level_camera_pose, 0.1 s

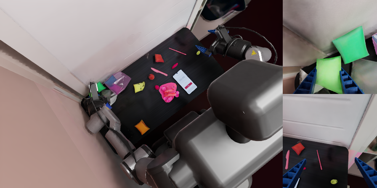R 314 1052 455, -64 57 51, 63 2 77, 101. L -267 1223 190, -32 79 52, 94 20 27, 40. Camera 1243, 0 99 16, 100 0 0
R579763364436557551563502577101 L433806297468579552594520527040

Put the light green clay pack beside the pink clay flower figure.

L433804297468579552594520526000
